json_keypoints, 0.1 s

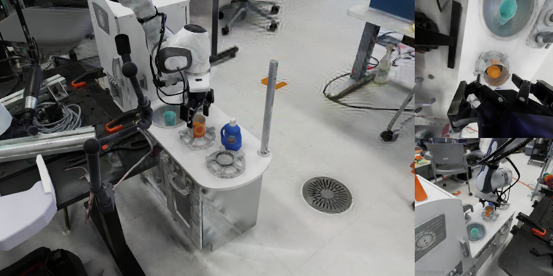R 613 2 76, 0 -1 -100, 94 34 0, 87. Camera 85 -890 865, 41 65 -64, 84 -54 0
{"arm": {"points": [613.1, 3.0, 196.4, 562.6, -16.2, 76.6, 663.1, 20.2, 76.1]}}

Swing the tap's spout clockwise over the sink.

{"arm": {"points": [619.3, 10.3, 252.1, 574.1, -3.8, 132.2, 664.4, 23.1, 132.0]}}
